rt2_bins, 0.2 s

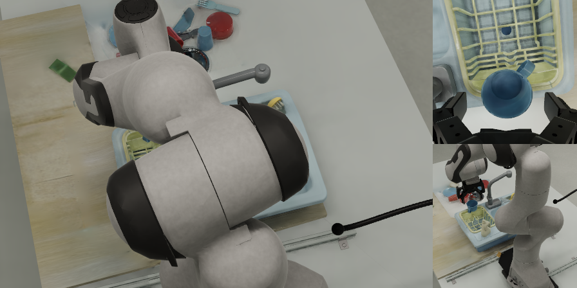R 429 49 170, 0 -2 -100, 16 99 -2, 80. Camera -243 109 1294, 45 -12 -88, -26 -96 0

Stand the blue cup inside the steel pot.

0 128 127 125 128 128 128 16
